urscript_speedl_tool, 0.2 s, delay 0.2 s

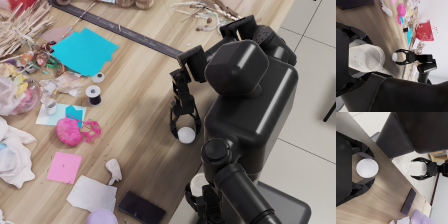R 73 1645 963, 15 77 -62, -97 0 -24, 68. L 116 1633 758, -18 42 89, 98 0 20, 79. Camera 1675, 0 84 55, 100 0 0

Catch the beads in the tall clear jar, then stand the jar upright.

speedl(in_tool([-0.051, 0.000, -0.011, 0.00, 0.00, 0.01]), a=5) # right
rq_move(84) # right
speedl(in_tool([0.073, -0.064, 0.031, 0.00, 0.00, 0.00]), a=5) # left
rq_move(83) # left
